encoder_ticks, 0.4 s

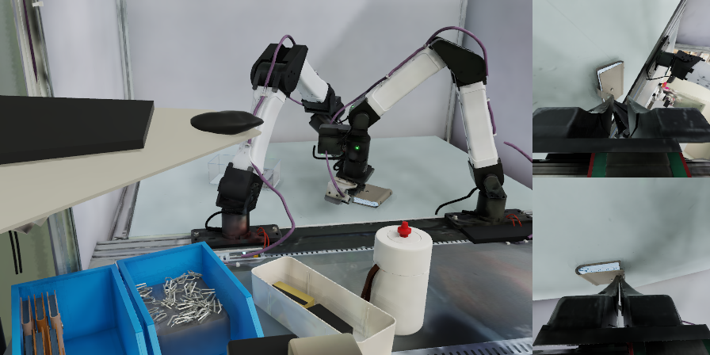R joints 71 107 65 -46 19 -70, 185 -36 32, 32 -8 -94, 61 78 15, 0. L joints -41 123 88 -40 47 -11, 229 -63 71, -34 -68 -65, -44 -50 75, 24. Camera -1033 393 534, 93 -14 -35, -15 -99 0
2856,3266,2784,1528,2263,1252,0,1583,3443,3047,1593,2582,1920,24

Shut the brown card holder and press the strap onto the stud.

2850,3295,2784,1534,2224,1247,0,1593,3455,3022,1596,2545,1950,23
